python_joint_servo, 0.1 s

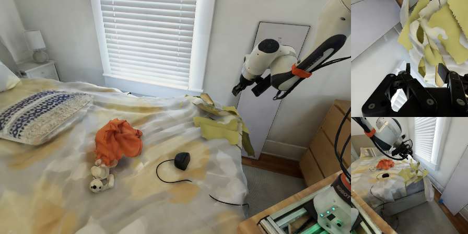R joints -22 11 15 -131 -76 165 46, 617 -53 283, 51 -26 -82, -16 91 -39, 59. Camera -68 646 712, 75 -35 -56, -40 -91 4
arm.servo_j([-0.383, 0.198, 0.255, -2.291, -1.324, 2.887, 0.803])
arm.gripper.move(0.059)

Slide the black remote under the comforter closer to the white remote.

arm.servo_j([-0.426, 0.307, 0.261, -2.182, -1.223, 2.914, 0.503])
arm.gripper.move(0.055)
